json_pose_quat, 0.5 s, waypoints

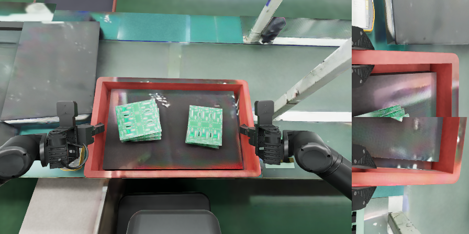R 401 -329 124, 48 -12 -87, 2 -99 15, 31. L 396 277 125, 47 1 -88, 1 -100 0, 25. Camera 165 7 869, 35 -5 -94, 0 -100 5
{"right": {"position": [0.401, -0.329, 0.124], "rotation": [0.069, 0.967, 0.025, 0.244], "gripper": 0.031}, "left": {"position": [0.396, 0.277, 0.125], "rotation": [0.001, -0.970, -0.006, -0.242], "gripper": 0.025}}

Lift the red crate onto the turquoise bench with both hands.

{"right": {"position": [0.323, -0.338, 0.104], "rotation": [0.072, 0.968, 0.025, 0.240], "gripper": 0.000}, "left": {"position": [0.320, 0.271, 0.106], "rotation": [0.003, -0.971, -0.006, -0.240], "gripper": 0.000}}
